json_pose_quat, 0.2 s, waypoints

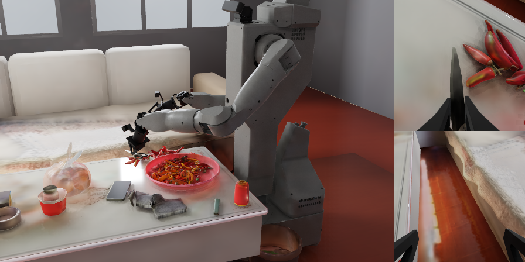R 458 -390 184, 88 -24 -42, -26 -96 0, 89. L 620 -97 96, 22 -41 -89, -87 -50 1, 15. Camera 969 1758 886, -32 -88 -34, -94 34 0
{"right": {"position": [0.458, -0.390, 0.184], "rotation": [0.071, 0.834, -0.112, 0.535], "gripper": 0.089}, "left": {"position": [0.620, -0.097, 0.096], "rotation": [0.125, 0.841, -0.486, 0.202], "gripper": 0.015}}

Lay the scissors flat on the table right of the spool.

{"right": {"position": [0.459, -0.391, 0.184], "rotation": [0.071, 0.834, -0.111, 0.535]}, "left": {"position": [0.600, -0.067, 0.099], "rotation": [0.120, 0.856, -0.456, 0.214], "gripper": 0.000}}
